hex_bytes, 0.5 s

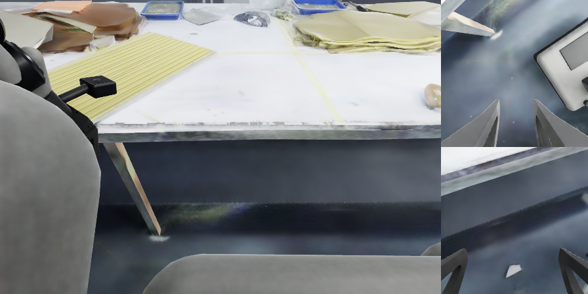R 698 324 280, 26 69 67, 94 -1 -35, 89. L -247 304 280, 11 98 17, 82 1 -58, 32. Base. Camera 375, 1 72 69, 100 -1 0

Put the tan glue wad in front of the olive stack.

8EC8157107F77FF80702C8468186C37EA803801A61800800800
